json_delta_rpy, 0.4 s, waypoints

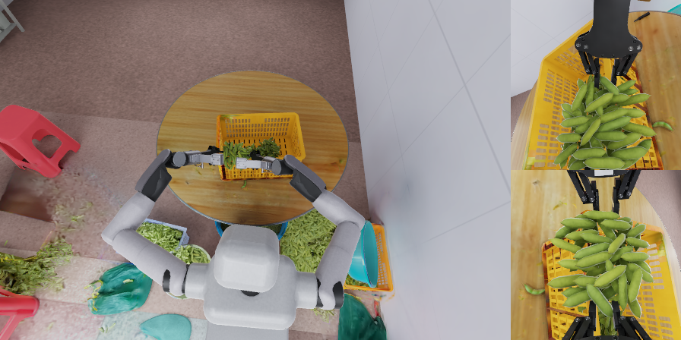R 567 61 264, 53 55 -65, 78 -2 62, 18. L 570 194 270, 56 -56 -61, -77 -8 -63, 18. Camera -107 -1 1309, 51 2 -86, 9 -100 2

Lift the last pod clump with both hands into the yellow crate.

{"right": {"position": {"x": 16.0, "y": -2.9, "z": 6.1}, "rotation": {"roll": 0.5, "pitch": -2.4, "yaw": 1.0}}, "left": {"position": {"x": 15.8, "y": -19.7, "z": 3.9}, "rotation": {"roll": -0.6, "pitch": -1.8, "yaw": -1.5}}}
